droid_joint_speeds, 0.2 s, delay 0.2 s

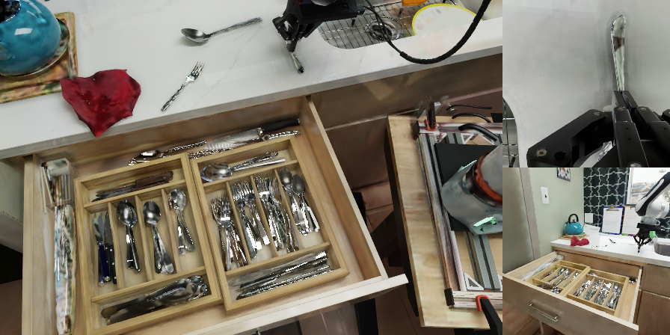R joints -35 9 -3 -121 12 133 22, 475 -336 27, 12 7 -99, 92 38 13, 5. Camera 546 377 708, 2 -46 -89, -100 -5 0

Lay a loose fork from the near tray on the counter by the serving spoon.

[0.00, 0.00, 0.00, 0.00, 0.03, 0.00, -0.04, 0.75]
